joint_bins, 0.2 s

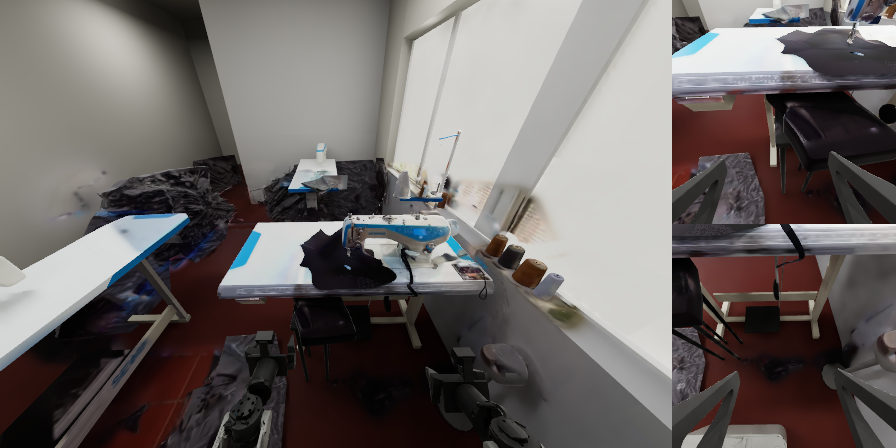R joints 39 -4 -3 137 -6 -48 -1, 359 -244 34, 77 0 -64, 0 -100 0, 89. L joints -31 3 3 -126 3 26 1, 447 242 36, 93 -1 -37, 0 -100 1, 89. Torso joints -345. Base. Camera 148 59 666, 84 -1 -55, -1 -100 0

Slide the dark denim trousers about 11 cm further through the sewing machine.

128 128 128 128 128 128 128 252 128 128 128 128 128 128 128 253 128 136 128 128
